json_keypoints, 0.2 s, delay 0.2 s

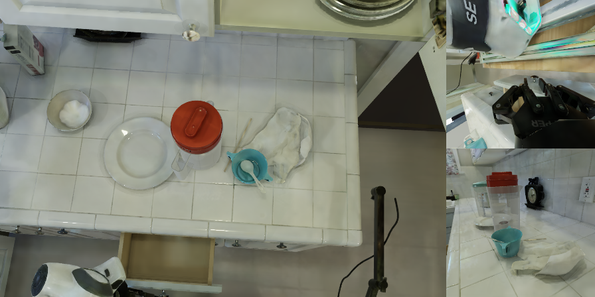R 141 76 158, -15 -57 -81, 7 81 -58, 37. Camera 229 -123 1378, 27 0 -96, 2 -100 0
{"arm": {"points": [159.1, 144.7, 254.6, 138.7, 53.3, 174.4, 142.4, 99.1, 141.3]}}

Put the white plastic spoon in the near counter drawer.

{"arm": {"points": [200.7, 122.4, 299.7, 160.5, 37.7, 219.9, 162.0, 84.1, 189.2]}}
